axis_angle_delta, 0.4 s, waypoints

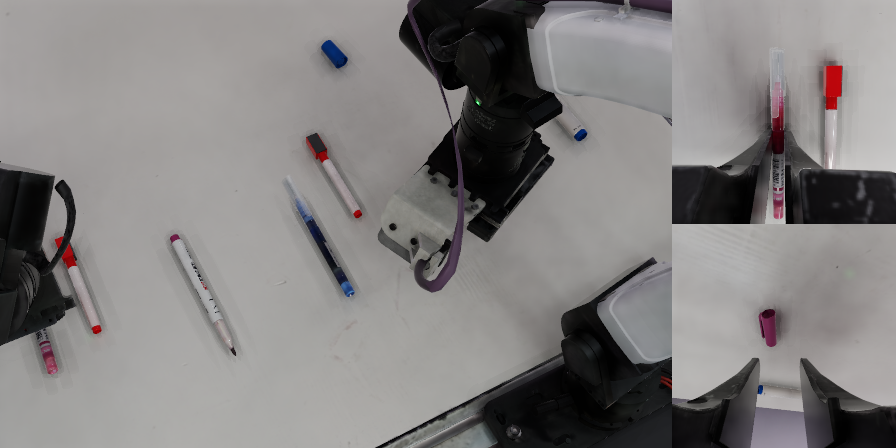R 207 -316 53, 5 -1 -100, 90 43 4, 33. L 301 110 22, 63 -2 -78, -3 -100 0, 9. Camera -116 13 703, 46 -23 -86, -45 -89 0

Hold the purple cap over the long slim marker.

right position: -1.0 0.3 -0.2; rotation: 0.36 0.91 0.17 2.8; gripper: 3.4
left position: 0.2 0.3 0.2; rotation: 0.31 -0.66 0.68 1.6; gripper: 0.0
